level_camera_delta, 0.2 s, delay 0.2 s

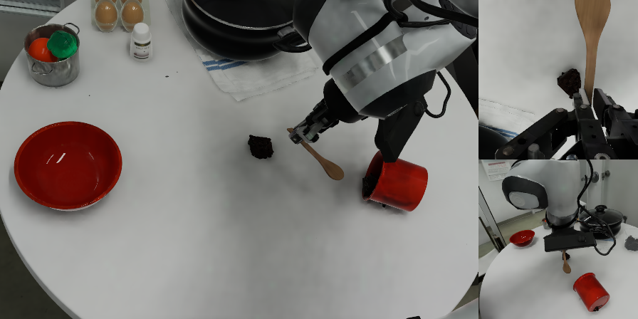R 211 758 592, -33 93 14, -54 -7 -84, 9. Camera 862, 12 81 57, 99 -15 0

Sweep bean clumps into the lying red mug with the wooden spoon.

R481523547486587486491
